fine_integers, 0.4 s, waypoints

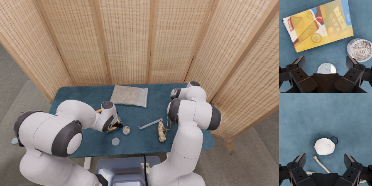R 579 -441 63, -1 0 -100, -97 23 1, 80. L 365 125 72, 0 -1 -100, 15 -99 1, 85. Camera -113 -68 1098, 64 1 -77, 4 -100 2
57945,-44078,6320,19405,-24622,-67,7992,36472,12545,7223,31263,2401,-33,8498

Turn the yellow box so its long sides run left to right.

57964,-44050,6312,19414,-24611,-63,8000,34844,12357,5998,31131,3795,-54,8491
